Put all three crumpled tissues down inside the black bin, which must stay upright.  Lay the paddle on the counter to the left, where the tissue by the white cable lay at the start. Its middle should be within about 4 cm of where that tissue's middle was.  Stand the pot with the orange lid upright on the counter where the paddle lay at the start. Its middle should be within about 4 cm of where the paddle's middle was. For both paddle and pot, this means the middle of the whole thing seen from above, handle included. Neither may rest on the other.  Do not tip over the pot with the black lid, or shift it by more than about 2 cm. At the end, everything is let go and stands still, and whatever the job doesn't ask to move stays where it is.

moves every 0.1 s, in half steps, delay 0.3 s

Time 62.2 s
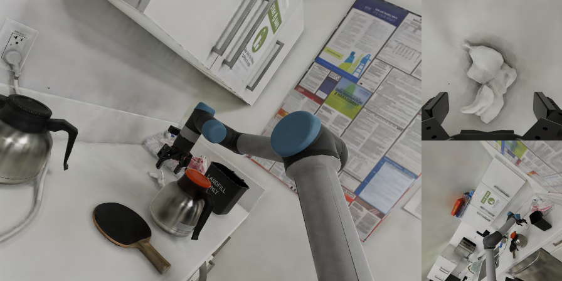C510 R510600505500600500579500561085

R497542505
R498524502
R498512500
R498506500500498500460
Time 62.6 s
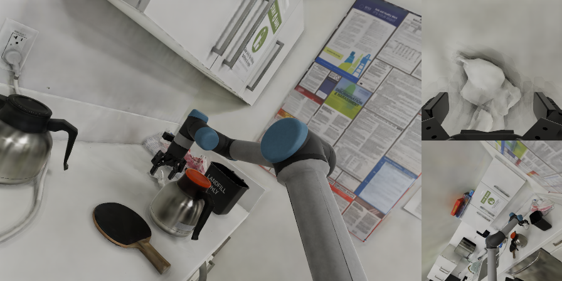C510 R508609507500600500579500561085

R498502500500498500460
R500502500500498500460
hold
R500498500500500500464
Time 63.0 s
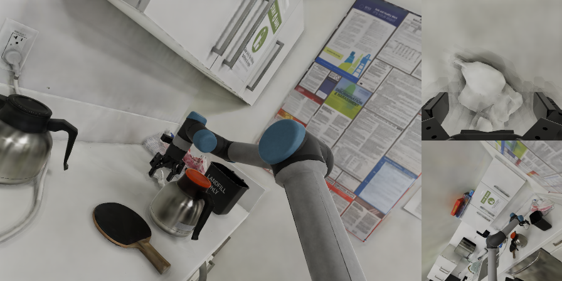C510 R508611508500600500579500562085

R500498500500500500478
R500498500500500500481
R500498500500500500481
R500498500500500500481
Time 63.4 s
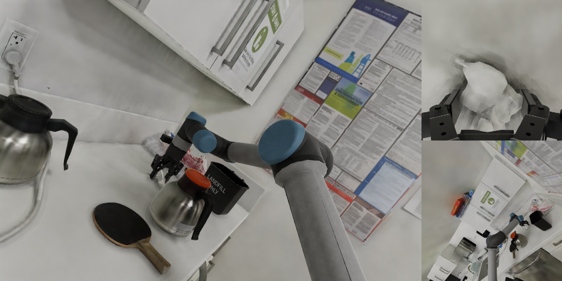C510 R508611508500600500578500562057

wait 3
R500480500
R500464500
R509426502501502504490
R519390502502504508490
R546356505505508517490
R573336506509512525490
R597324505513514532490
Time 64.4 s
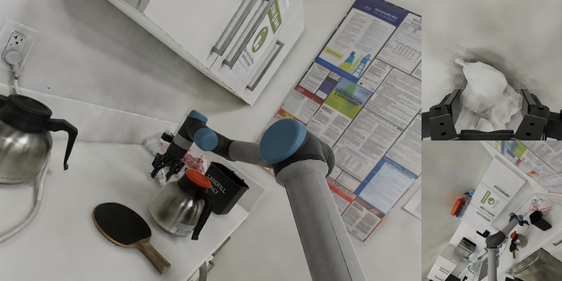C510 R508608507500600500578500562057

R611318506516516538490
R624320508516522540490
R633322512514528538490
R648340526508544529490
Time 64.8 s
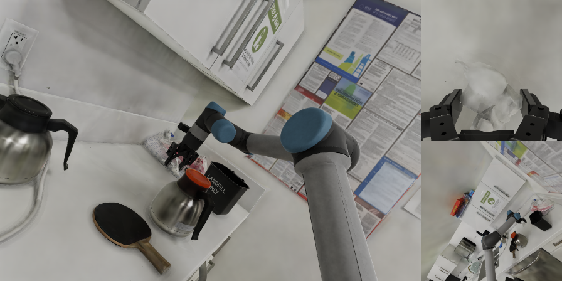C510 R515590508491600503580505559057

R660356537502560520490
R670386556493582505490
R677414571485598495490
R677442579475610485490
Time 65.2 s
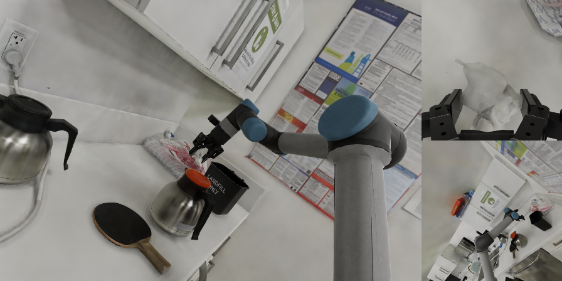C510 R530570510477597510585515550057

R676460585469616478490
R664474584469612476490
R653484580469606476490
R625490567473588479490
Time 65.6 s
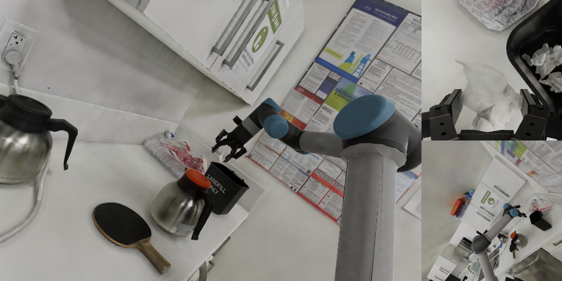C510 R550558517482598512598516515057

R602494553478572482490
R570498535485548489490
R545500522490530492490
R527502513495516495490
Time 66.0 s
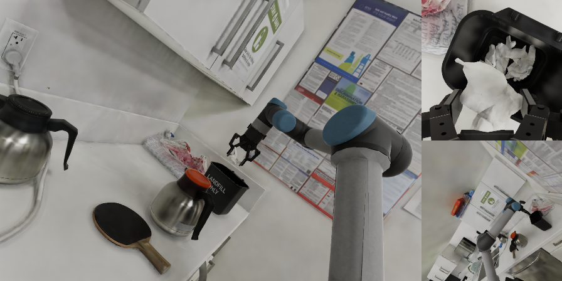C510 R568556527495600504596506471057

R516504507498510498490
R511504504
R509504502
R507504503
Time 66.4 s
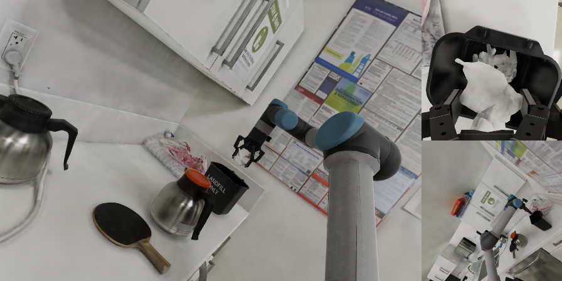C510 R574555530500600500590500457057

R504504501
hold
hold
hold
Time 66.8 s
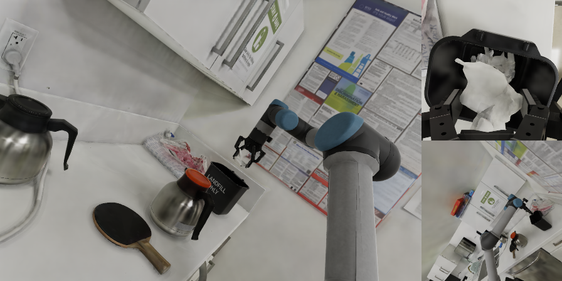C510 R575555530500600500589500455057

hold
hold
hold
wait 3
R498512500
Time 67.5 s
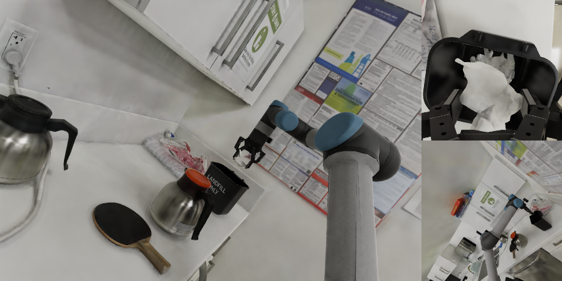C510 R575556530500600499589500454057

R498528500500498500490
R500562500
R500594500500496498490
R500622500
R500640500
R500650498
R500654498
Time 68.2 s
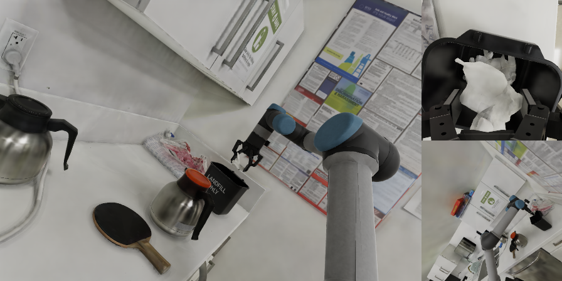C510 R575562531500600500589500455057

R500642498
R498630498
R498610498
R498594498
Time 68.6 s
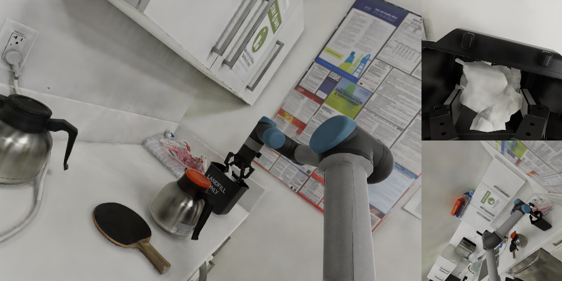C510 R575579531500600499590499456057

R498566498500500500517
R500542498500500500517
R500524498500500500517
R500514498500500500517
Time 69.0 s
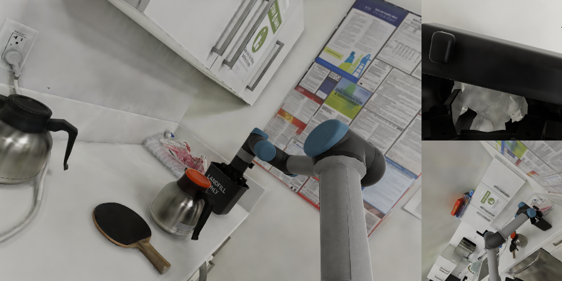C510 R575592531500600499590499456057

R500508498500500500514
R498506498
R498504498
hold
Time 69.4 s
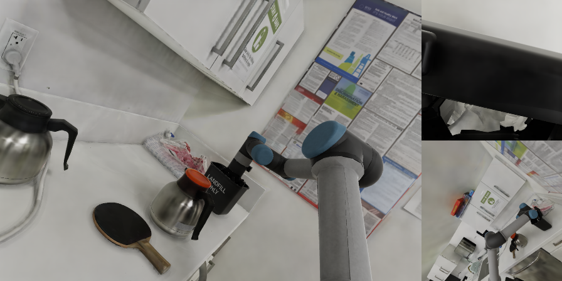C510 R575596530500600500590500456074

hold
hold
hold
hold
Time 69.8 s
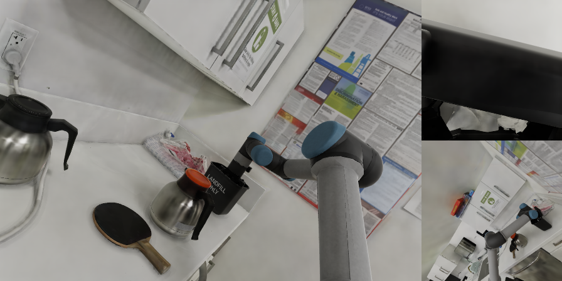C510 R575597530500600500590500456074

hold
hold
hold
hold
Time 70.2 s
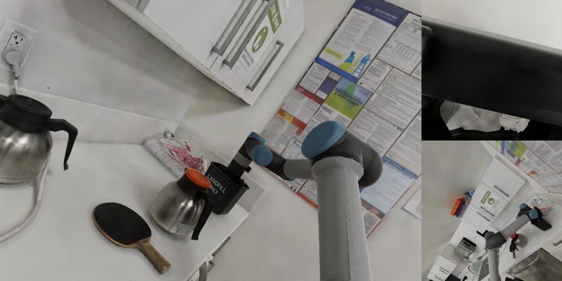C510 R575597530500600500590500456074

hold
hold
hold
hold
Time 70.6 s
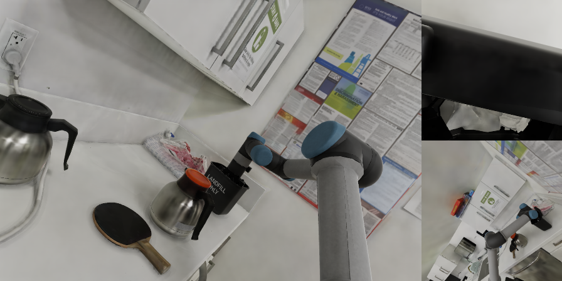C510 R575597530500600499590499456074

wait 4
R500482502
R500466502
R500426502
R500390502
R500348502
R500318502
R510310498
R521312494
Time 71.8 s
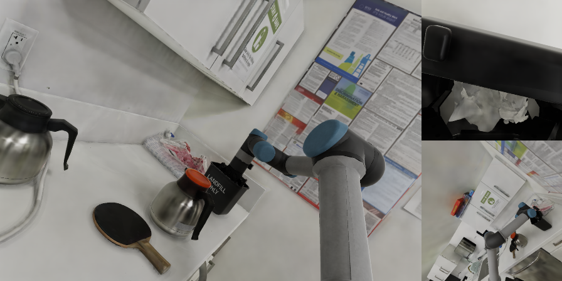C510 R575591530500600499590499456074

R528344488
R536374487
R529412490
R523444493
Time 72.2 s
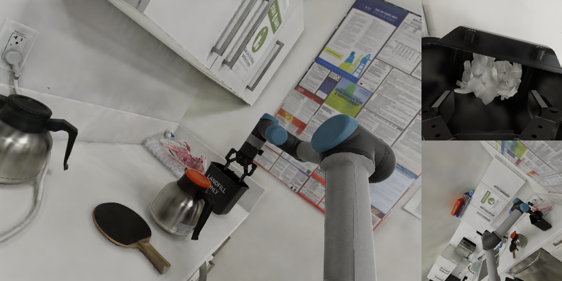C510 R576570530500600499590499456074

R514464497
R510478500
R506484501
R506486501
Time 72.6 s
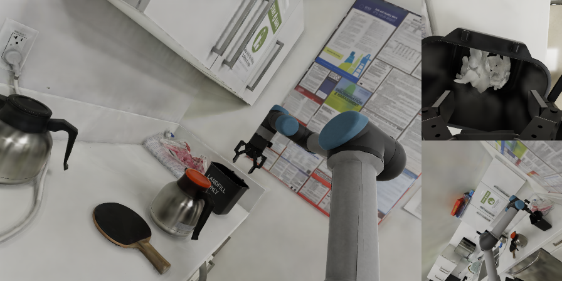C510 R578559528500600499590499456074

R504490501
R504492501
R502496502
hold
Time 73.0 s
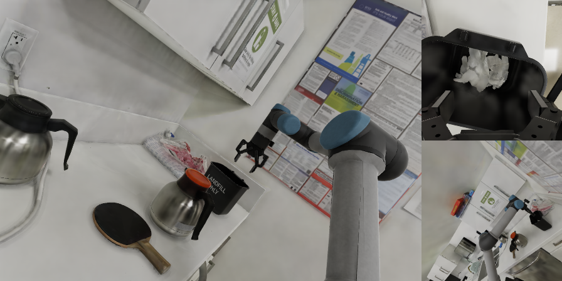C510 R579558528500600499590499456074

hold
hold
hold
hold
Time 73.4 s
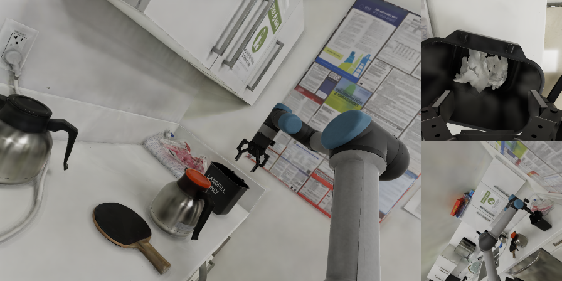C510 R580557528500600500590500456074

hold
hold
hold
hold
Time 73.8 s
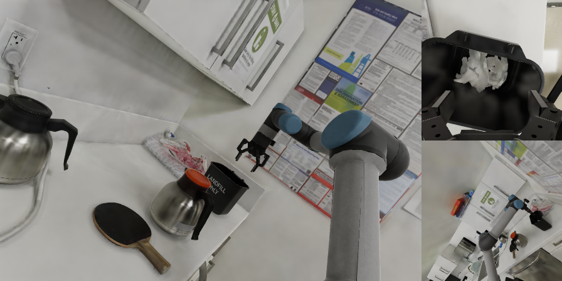C510 R580556528500600500590500456074

hold
hold
hold
hold
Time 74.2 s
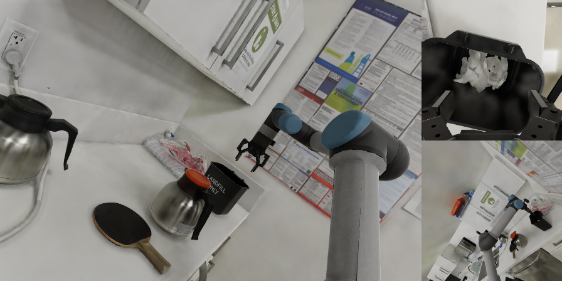C510 R580556528500600500590500456074

hold
hold
hold
hold
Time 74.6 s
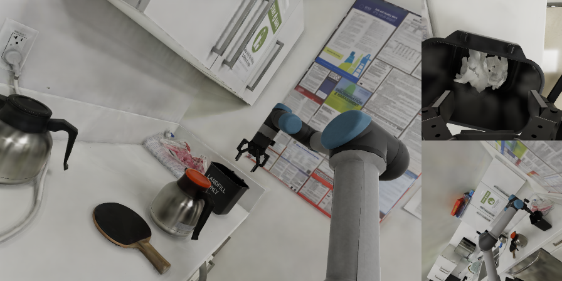C510 R580556528500600500590500456074

done
